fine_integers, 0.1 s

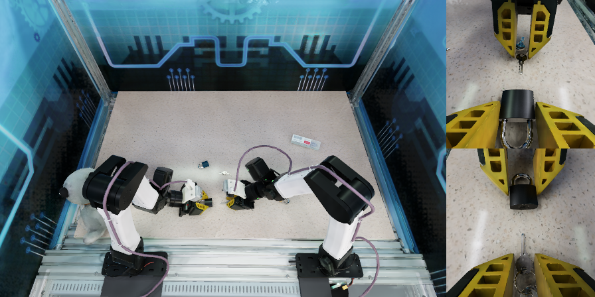R 216 5 13, -4 73 -68, 100 4 -1, 16. L 211 94 12, 7 -90 -44, -99 -9 4, 32. Camera -166 19 938, 55 1 -83, 1 -100 -1
21552,452,1259,-16903,-17601,-7350,1576,21127,9412,1250,16250,-14467,9811,3156

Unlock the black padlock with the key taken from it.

22203,-1333,4817,-16352,-17626,-6554,926,21335,7569,5088,16512,-14508,10465,2536
